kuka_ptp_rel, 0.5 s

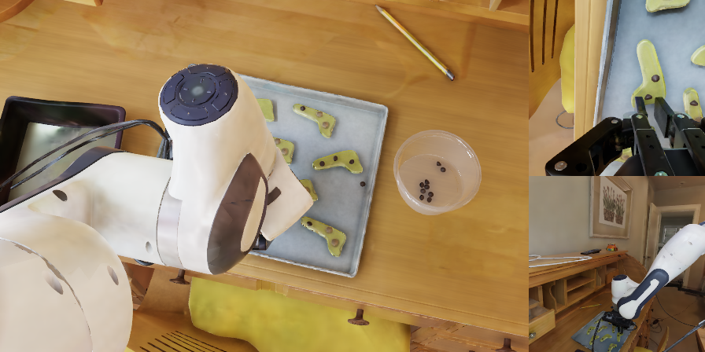R joints 43 39 -39 -119 23 147 81, 579 -3 29, -1 -19 -98, 100 0 -1, 12. Camera 323 -14 843, 36 3 -93, 8 -100 0

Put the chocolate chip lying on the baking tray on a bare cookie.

PTP_REL {A1 -5.25, A2 -7.37, A3 2.89, A4 -3.13, A5 -5.70, A6 4.54, A7 -25.30}
GRIP(12.3)
